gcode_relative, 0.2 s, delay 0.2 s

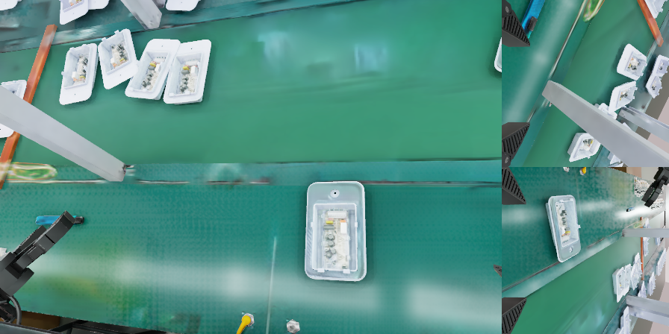R 289 -335 141, 28 82 -51, 96 -29 6, 108. L 269 416 113, 81 0 -59, 26 -90 35, 92. Camera 156 -204 712, 33 33 -88, 11 -94 -32

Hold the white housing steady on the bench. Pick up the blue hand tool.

T1 G91 G1 X-0.8 Y11.1 Z-4.1 A-0.4 B-1.5 C4.9 S107.8
T2 G91 G1 X0.3 Y4.3 Z-0.7 A-1.7 B0.6 C1.6 S86.2
